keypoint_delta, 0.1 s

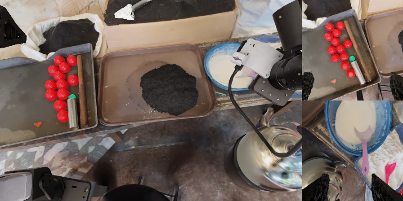R 242 374 235, 13 87 48, 57 -46 69, 52. L -321 234 274, 6 87 49, 99 2 -15, 94. Camera 551, -7 89 45, 100 8 0

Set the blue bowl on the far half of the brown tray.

R480517512520496508493491511
